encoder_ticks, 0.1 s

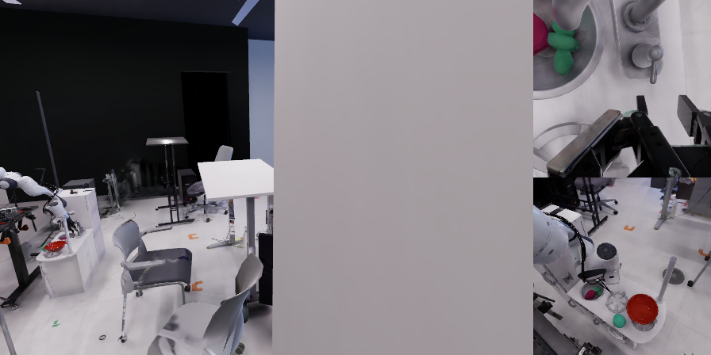R joints 5 85 4 -69 40 167 58, 695 106 91, 24 25 -94, 97 -4 24, 34. Camera 1980 -2633 1281, 22 94 -26, 97 -23 0
2110,3016,2098,1263,2499,3950,2706,34

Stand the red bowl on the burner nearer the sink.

2121,2999,2046,1285,2417,3856,2651,34
